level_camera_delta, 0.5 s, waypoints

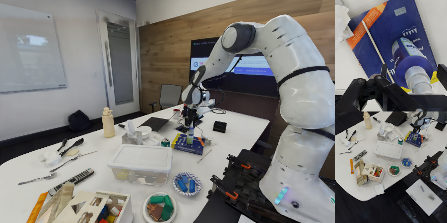R 191 448 928, 0 100 -1, -70 -1 -71, 74. Camera 621, 1 32 95, 100 -3 0

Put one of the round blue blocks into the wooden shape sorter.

R496402476500496499499
